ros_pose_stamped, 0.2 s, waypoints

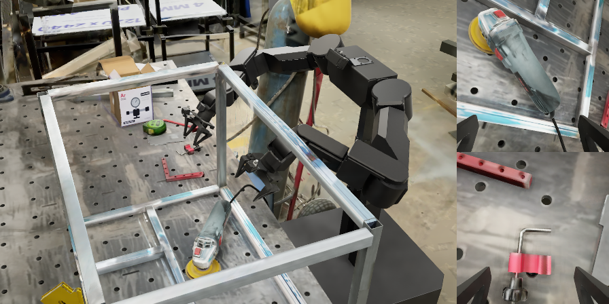R 547 -251 58, 60 12 -79, 22 -98 1, 74. L 529 293 217, 60 -15 -78, 28 -88 39, 89. Camera 996 1425 1175, -28 -78 -56, -94 34 0
right_pose: {position: {x: 0.5466, y: -0.2514, z: 0.0576}, orientation: {x: -0.941, y: -0.105, z: -0.321, w: 0.030}}
right_gripper: {position: 0.0744}
left_pose: {position: {x: 0.5294, y: 0.2926, z: 0.2170}, orientation: {x: 0.923, y: 0.198, z: 0.296, w: 0.147}}
left_gripper: {position: 0.0890}

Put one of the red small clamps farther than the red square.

right_pose: {position: {x: 0.5468, y: -0.2504, z: 0.0563}, orientation: {x: -0.941, y: -0.106, z: -0.320, w: 0.031}}
right_gripper: {position: 0.0760}
left_pose: {position: {x: 0.5295, y: 0.2925, z: 0.2172}, orientation: {x: 0.922, y: 0.199, z: 0.296, w: 0.147}}
left_gripper: {position: 0.0898}
